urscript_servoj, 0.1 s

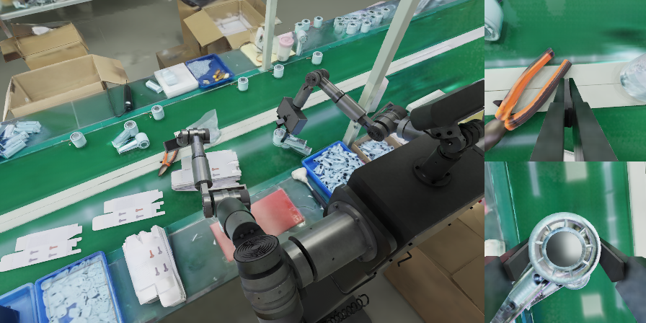R joints 155 -97 -102 -39 28 95 -66, 595 -78 114, 4 36 -93, 99 -14 -1, 59. L joints -135 -97 106 -42 3 52 -17, 807 335 58, 59 -3 -81, -6 -100 0, 0. Camera -120 513 1137, 52 -29 -80, -48 -88 0
servoj([2.7067, -1.6900, -1.7726, -0.6729, 0.4916, 1.6652, -1.1489]) # right
rq_move(67) # right
servoj([-2.3521, -1.6973, 1.8544, -0.7253, 0.0598, 0.8992, -0.2915]) # left
rq_move(255) # left

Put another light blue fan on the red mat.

servoj([2.7155, -1.6890, -1.7647, -0.7008, 0.4955, 1.6924, -1.1390]) # right
rq_move(196) # right
